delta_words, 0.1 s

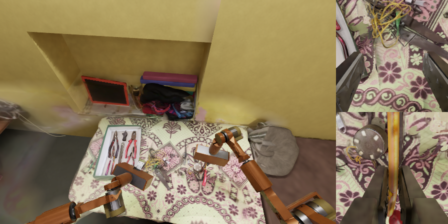R 211 856 320, 0 100 1, 96 0 -27, 6. L -126 809 264, 21 87 45, 90 0 -43, 40. Base. Camera 995, 0 78 62, 100 0 0

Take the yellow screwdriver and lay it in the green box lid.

R left 53 up 1 near 10 cw 8 close 6 L right 43 up 2 near 12 cw 4 close 1 B500500500
